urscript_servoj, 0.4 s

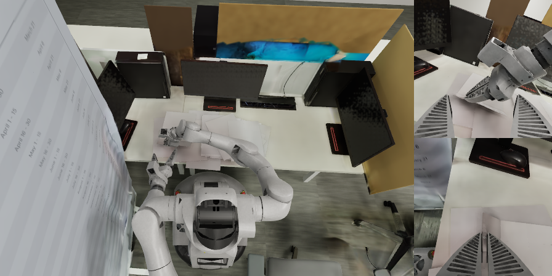R joints -12 4 -72 -83 11 -70 37, 482 278 64, 20 46 -86, 98 -6 20, 8. L joints 140 -17 -9 -167 -17 31 -11, 362 252 179, 94 -2 -35, 10 -94 32, 119. Camera -174 34 1308, 49 -1 -87, 0 -100 1
servoj([-0.2044, 0.0757, -1.2534, -1.4494, 0.1905, -1.2227, 0.6386]) # right
rq_move(237) # right
servoj([2.4487, -0.2968, -0.1598, -2.9226, -0.2968, 0.5411, -0.1947]) # left
rq_move(2) # left

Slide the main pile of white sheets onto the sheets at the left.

servoj([-0.1525, 0.1470, -1.2725, -1.1260, 0.3058, -1.0526, 0.7611]) # right
rq_move(192) # right
rq_move(0) # left
